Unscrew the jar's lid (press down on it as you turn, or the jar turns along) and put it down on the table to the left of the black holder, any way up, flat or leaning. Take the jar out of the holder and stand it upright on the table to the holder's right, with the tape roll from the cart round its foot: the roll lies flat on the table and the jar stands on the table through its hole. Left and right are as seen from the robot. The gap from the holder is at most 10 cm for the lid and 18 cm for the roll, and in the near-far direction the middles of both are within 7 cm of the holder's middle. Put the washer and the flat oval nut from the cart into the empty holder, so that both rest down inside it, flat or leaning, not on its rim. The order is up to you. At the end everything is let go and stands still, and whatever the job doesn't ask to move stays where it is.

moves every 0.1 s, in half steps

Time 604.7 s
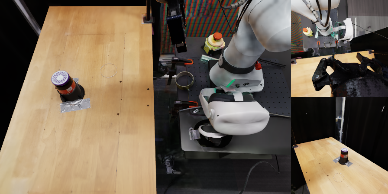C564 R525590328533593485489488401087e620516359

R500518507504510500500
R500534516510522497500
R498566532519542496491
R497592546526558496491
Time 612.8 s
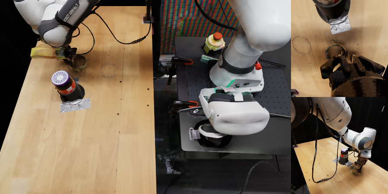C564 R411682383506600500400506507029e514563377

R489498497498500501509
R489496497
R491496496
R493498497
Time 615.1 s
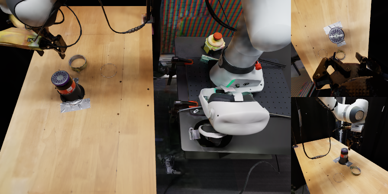C564 R414643357500600498402501518084e526538367

R550482372504516500506
R534506393504512500500
R522514443503510501500
R513512483503510501500
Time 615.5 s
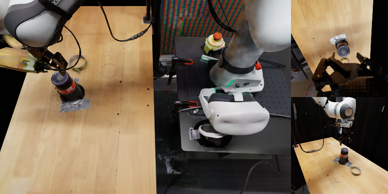C564 R419642340502600499402502520087e529535360

R507508508502510503500
R502504515502508503500
R504504514502508503500
R503504512502508503500
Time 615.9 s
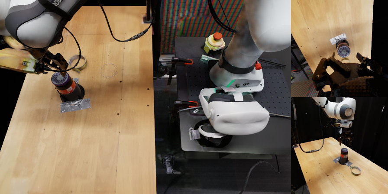C564 R419642340502600499402502522087e529535360

R503504510502506503500
R501500506
R502498503
R502494503
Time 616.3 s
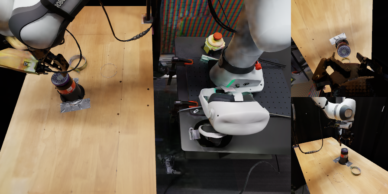C564 R419643341501600499403501524087e529535360

R502494503
R502496503
hold
hold
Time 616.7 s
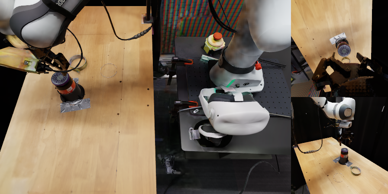C564 R420642341500600500403500524087e530534360

hold
hold
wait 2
R498524501
R501546502
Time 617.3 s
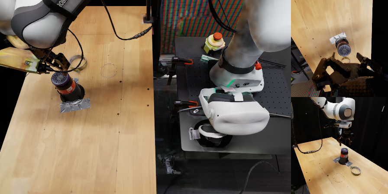C564 R420643341500600500403500524087e530534360

R501558502
R499564498
R496558498
R492552495
